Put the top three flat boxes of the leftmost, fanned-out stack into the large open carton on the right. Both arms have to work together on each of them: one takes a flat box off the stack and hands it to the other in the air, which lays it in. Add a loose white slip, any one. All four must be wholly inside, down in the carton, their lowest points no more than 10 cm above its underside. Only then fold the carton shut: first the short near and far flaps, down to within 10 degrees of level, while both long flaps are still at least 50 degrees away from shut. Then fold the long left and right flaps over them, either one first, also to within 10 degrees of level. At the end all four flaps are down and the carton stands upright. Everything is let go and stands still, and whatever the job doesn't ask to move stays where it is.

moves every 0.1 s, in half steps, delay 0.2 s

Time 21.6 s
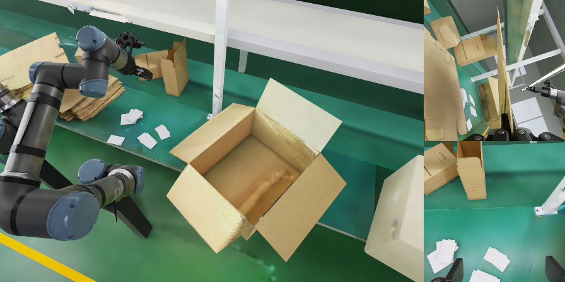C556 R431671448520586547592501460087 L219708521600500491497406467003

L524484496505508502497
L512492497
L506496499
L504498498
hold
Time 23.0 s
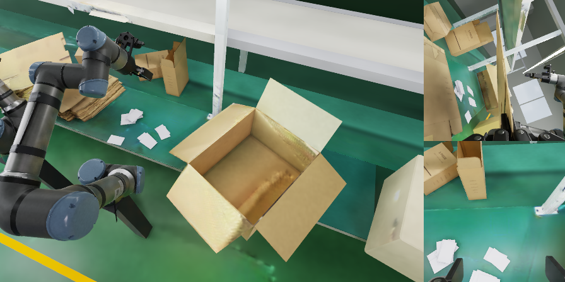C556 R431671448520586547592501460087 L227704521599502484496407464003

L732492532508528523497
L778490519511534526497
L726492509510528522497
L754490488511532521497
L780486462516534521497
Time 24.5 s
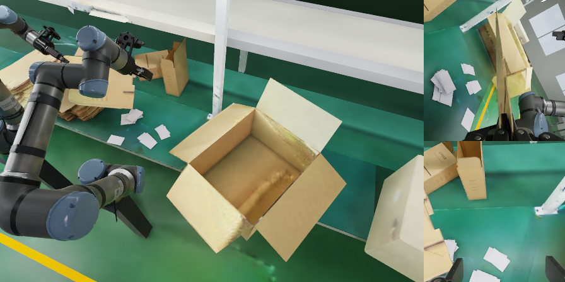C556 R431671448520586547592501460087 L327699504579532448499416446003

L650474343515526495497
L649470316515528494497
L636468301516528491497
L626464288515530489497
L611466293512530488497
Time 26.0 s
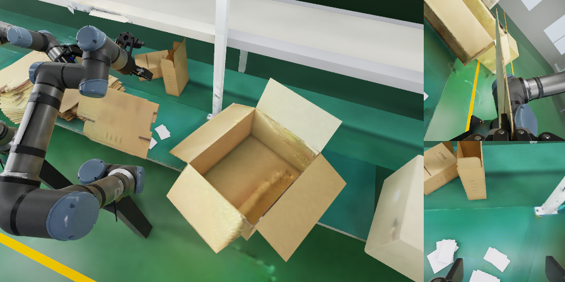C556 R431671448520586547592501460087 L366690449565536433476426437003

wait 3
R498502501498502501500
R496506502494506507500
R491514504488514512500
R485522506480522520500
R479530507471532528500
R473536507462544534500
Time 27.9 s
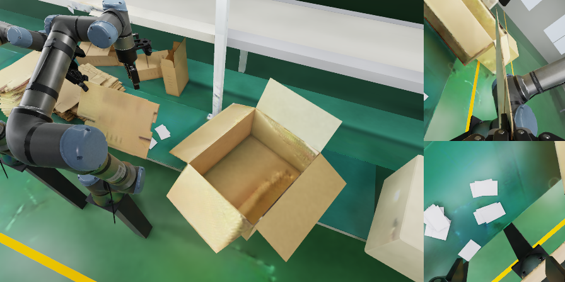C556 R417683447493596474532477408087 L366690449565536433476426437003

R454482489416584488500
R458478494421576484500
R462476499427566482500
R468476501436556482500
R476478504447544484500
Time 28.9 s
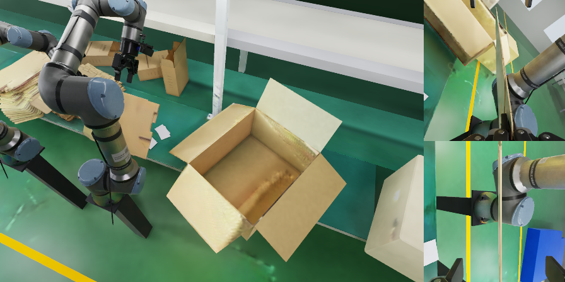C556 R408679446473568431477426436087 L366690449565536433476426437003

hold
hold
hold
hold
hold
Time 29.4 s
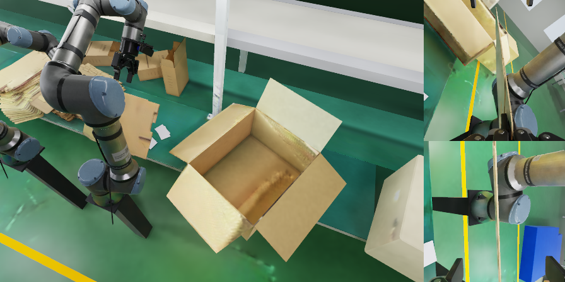C556 R408678446472567431476425438087 L366690449565536433476426437003

hold
L514476522
L531450546
L545426568
L555412583
L545430568
L531450547
L518472527
L510486513
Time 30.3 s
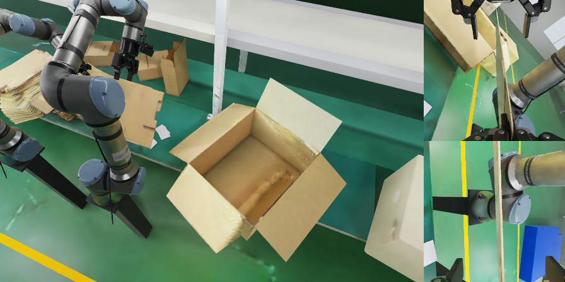C556 R408678446472567431476426438087 L372679459565536433476426437003

L505494507
L503498503
hold
hold
hold
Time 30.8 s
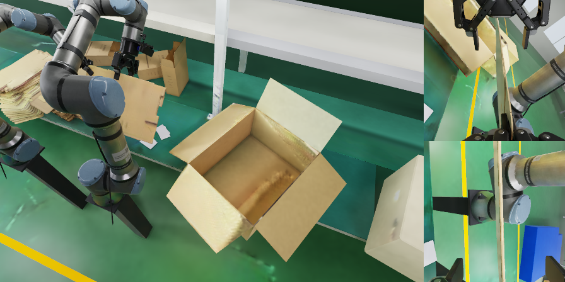C556 R408678446472567431476426438087 L374677461565536433476426437003

hold
hold
R500500500500500500460
R500500500500500500460
R500500500500500500460
hold
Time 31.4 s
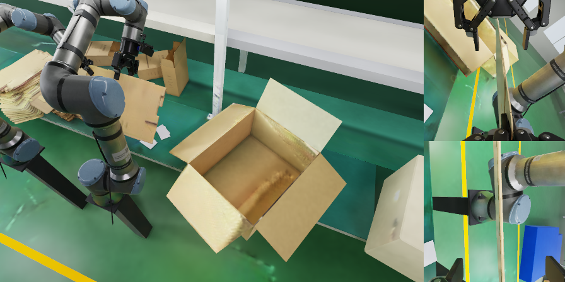C556 R408678446473567431476426438087 L374678461565536433476426437003

R500500500500500500460
R500500500500500500460
R500500500500500500460
R500500500500500500460
R500500500500500500460
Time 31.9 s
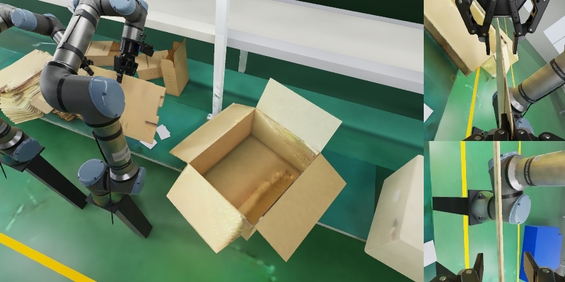C556 R408678446473567431476426438044 L374678461565536433476426437003

R500500500500500500466
R500500500500500500481
R500500500500500500491
R500500500500500500494
hold
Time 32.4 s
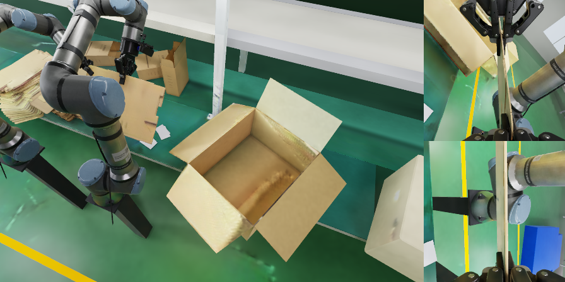C556 R408678446473567431476426438004 L374678460565536433476426437003

hold
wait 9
L500500500500500500540
L500500500500500500540
L500500500500500500540
L500500500500500500540
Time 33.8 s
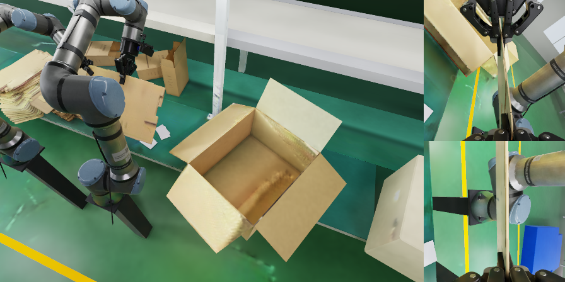C556 R408678446473567431476426438004 L374678461565536433476426437003

L500500500500500500540
L500500500500500500540
L500500500500500500532
L500500500500500500531
L500500500500500500519
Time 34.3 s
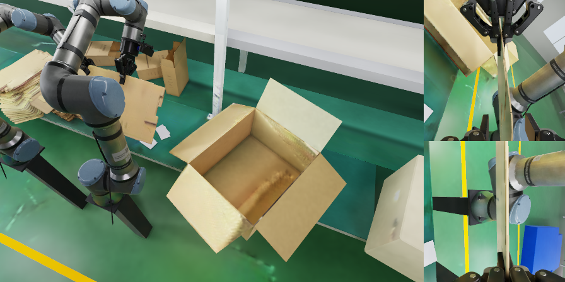C556 R408678446473567431476426438004 L374678461565536433476426437056

L500500500500500500505
hold
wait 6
L488472538
L476444576
L457424586496490506500
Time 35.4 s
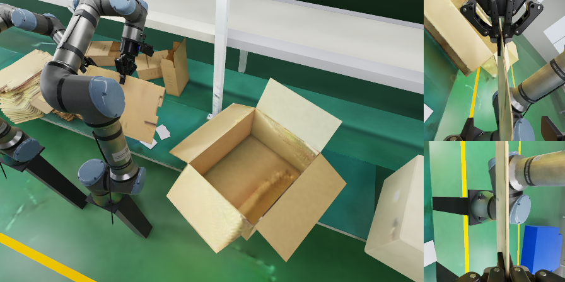C556 R408678446473567431476426438004 L374677461565536433476426437075

L442410582493482514500
L434416548488468523500
L430426515484460529500
L428434490481452532500
L429440472480450535500
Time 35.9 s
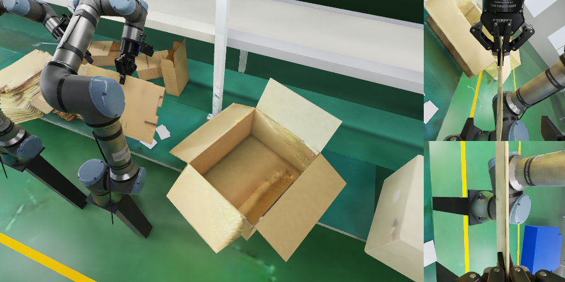C556 R408678446473567431476426438004 L365665471569538439489422439075

L428446466478448536500
L429448461479446537500
L445462469484458529500
L462474477489472520500
L478486485494484511500
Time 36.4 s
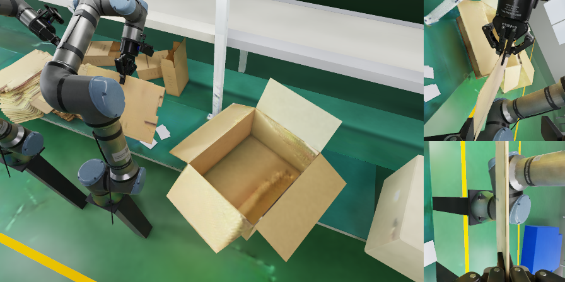C556 R408678446473567431476426438004 L355657467576546453518417448075

L490494491498492505500
L496498495
hold
hold
hold
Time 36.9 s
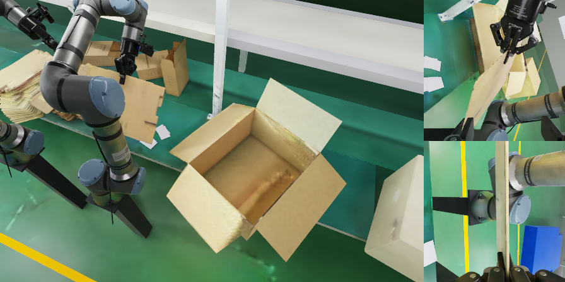C556 R408678446473567431476426438004 L353655466576548456524416450075

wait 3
R506500498502498499496
R521500489504492498496
R547498477508482499496
R579496461514470498496
R611494445519456498496
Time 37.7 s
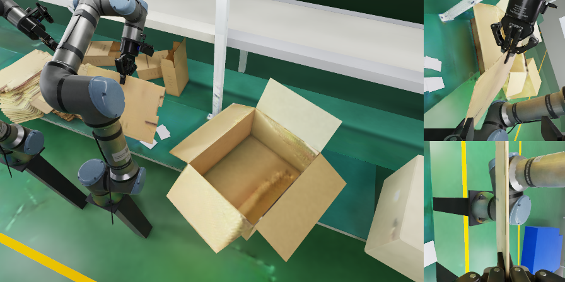C556 R409678445474568431477426437004 L353655466576548457524417450075

R642488430523444497496
R667480417522432495496
R690470405520422491496
R706458397517414488496
R717444388511410484496
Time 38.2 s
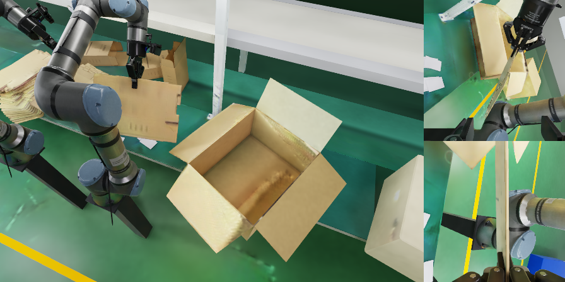C556 R428677436493575434495434425004 L353656466576548456524417450075

R723428381503406481496
R721412376494406476496
R667426403493430479496
R660414400485432476496
R652402397480436474496
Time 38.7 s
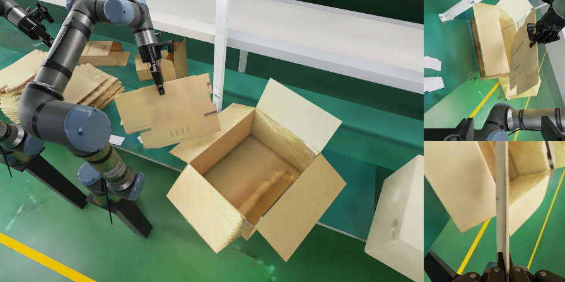C556 R461667419530576443525436427004 L353655466576548456524416450075

R651386386472434471496
R645370378464436468496
R631362375460442467496
R611362378457450466496
R590370387457460471496
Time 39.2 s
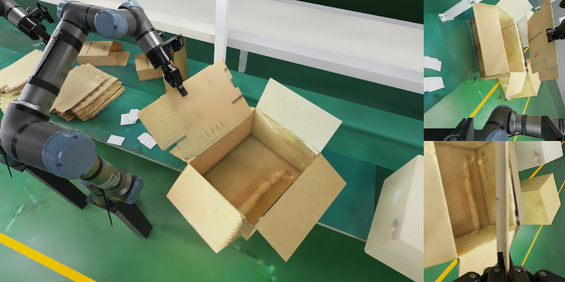C556 R483652403558563449536423447004 L353655466576548456524416450075

R568384401460468474496
R549404418466476478496
R532428438475484483496
R519454459484490489496
R511472476491496493496
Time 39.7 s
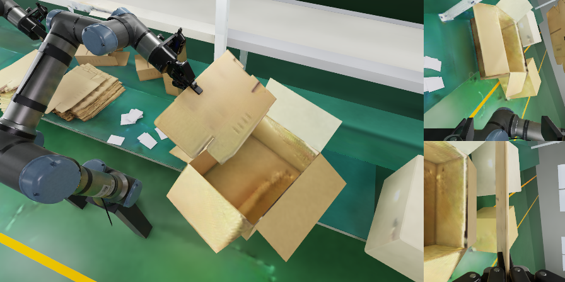C556 R495634388576543451532410470004 L353655466576548456524417450075

R506486489495498498496
R504494494
R501498497
hold
hold
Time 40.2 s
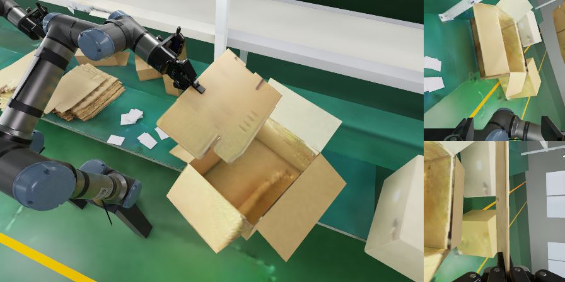C556 R496631385578540451531408475004 L353655466576548456524417450075

hold
R503502501
R509512507501502502496
R520528515502504504496
R532548528502506506496
R546574537502510510496
R560598544504512514496
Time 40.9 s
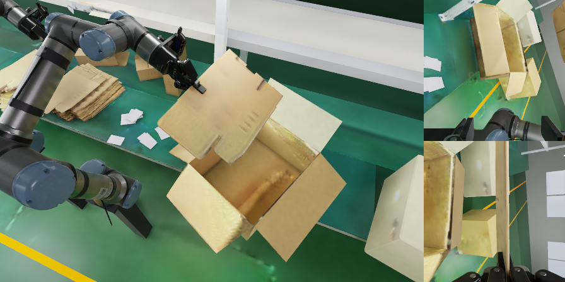C556 R498633387576541450531409474004 L353655466576548456524417450075

R575620546505514515496
R590642546506514519496
R602664543509516520496
R611684535510516522496
R620700524510514522496
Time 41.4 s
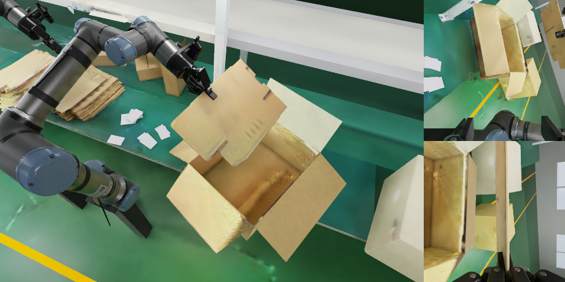C556 R508648393570547446536412470004 L353655466576548456524417450075

R625714511511514521496
R627724497511512521496
R597676493509510516496
R594680481511508515496
R591684469511508515496
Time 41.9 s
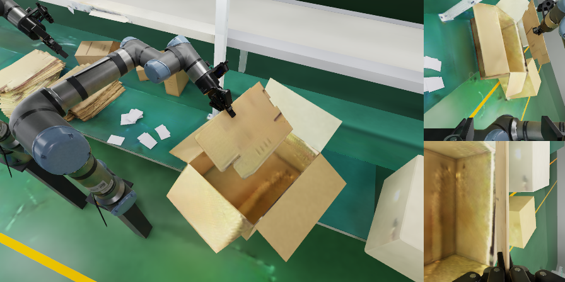C556 R526678396560557444543418462004 L353655466576548456524417450075

R593698458513508514496
R592708447513506514496
R588708436514506511496
R577700432514504511496
R567684427513504510496
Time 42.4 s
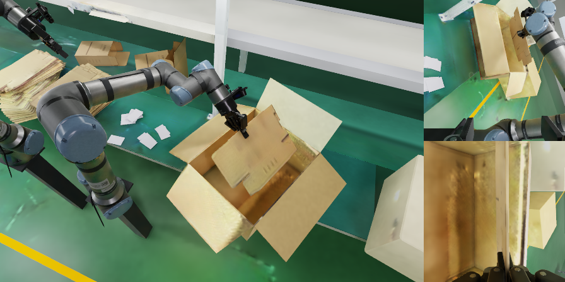C556 R540706390554564446547423456004 L353655466576548456524417450075

R553664431510502509496
R542640436509502507496
R530612448506502504496
R520582461505500502496
R511554476
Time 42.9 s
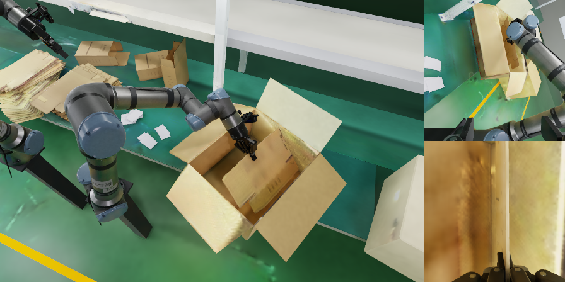C556 R549731380550570449549428451004 L353655466576548456524417450075

R505532487
R501518493
R501510497
R499506498
R500506500
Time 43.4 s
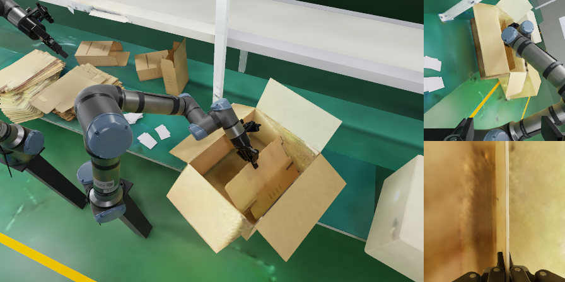C556 R550737377550570450549429450004 L353655466576548456524417450075

R498504501
hold
hold
hold
hold
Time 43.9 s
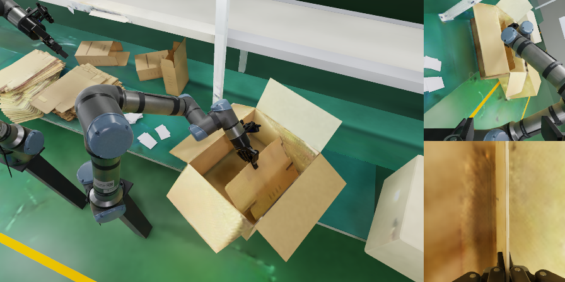C556 R550737377550571450550429450004 L353655466576548456524417450075

hold
R500500500500500500540
R500500500500500500540
R500500500500500500540
R500500500500500500540
R500500500500500500540
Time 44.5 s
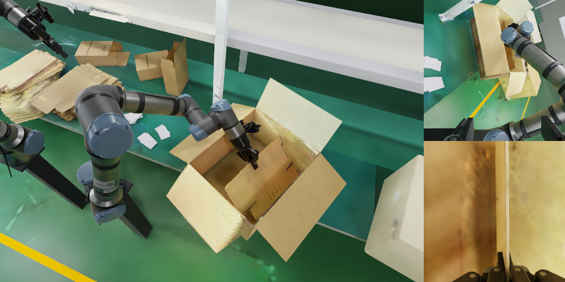C556 R550737377550571450550429450017 L353655466576548456524417450075

R500500500500500500540
R500500500500500500540
R500500500500500500540
R500500500500500500540
R500500500500500500531
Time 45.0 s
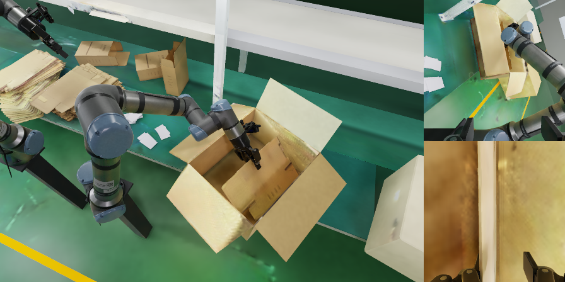C556 R550737377550571450550429450056 L353655466576548456524417450075

R500500500500500500516
R500500500500500500506
hold
hold
hold
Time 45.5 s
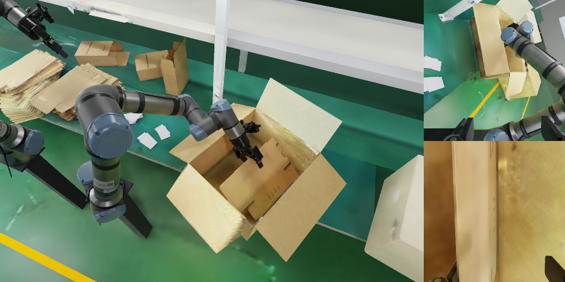C556 R550737377550571450550429450087 L353655466576548456524417450075

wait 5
R500512500502500504500
R499524503504500505500
R497536503508500508500
R497542503508500509500
R497546503510500509500
R497548503510500509500
R499542503508500508500
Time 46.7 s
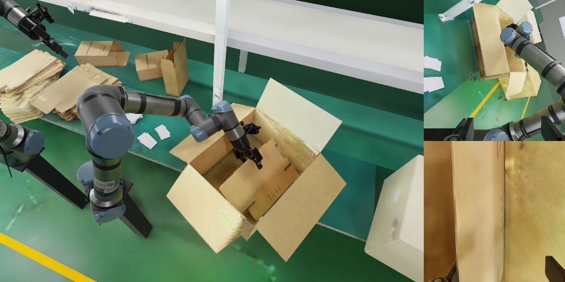C556 R550742377547574452552432448087 L353655466576548456524417450075

R495544504508502509500
R493544505508502509500
R492546508511502510500
R491546510512500512500
R490548511514500511500
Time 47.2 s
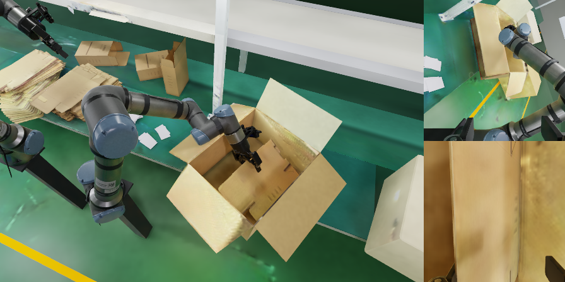C556 R549748378544578455555437445087 L353655466576548456524417450075

R490548511514500511500
R493536509510500509500
R493536509510500509500
R491538510511500510500
R491540510511500510500
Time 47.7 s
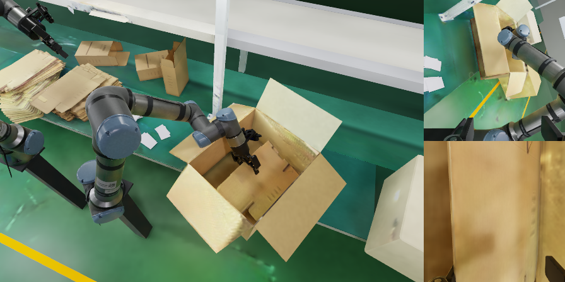C556 R547755380539583460558444441087 L353655466576548456524417450075

R490544511512500512500
R490546511512500512500
R488546512512500512500
R491538510511500510500
R487534515510500509500
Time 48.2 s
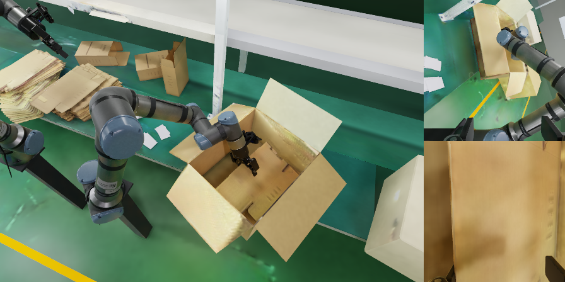C556 R546761382534587465561451438087 L353655466576548456524417450075

R484530518510500509500
R480528524510500509500
R474530526510500509500
R471530528509500511500
R475526524508500509500
